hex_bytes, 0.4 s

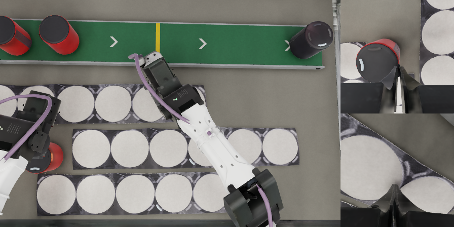R 16 860 127, -18 94 29, 86 1 51, 0. L -320 748 1, -57 82 0, 2 2 100, 5. Camera 878, 3 99 10, 100 -3 0

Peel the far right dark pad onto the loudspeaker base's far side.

800800800800800800FFF7FE8088068067F47FBFFF
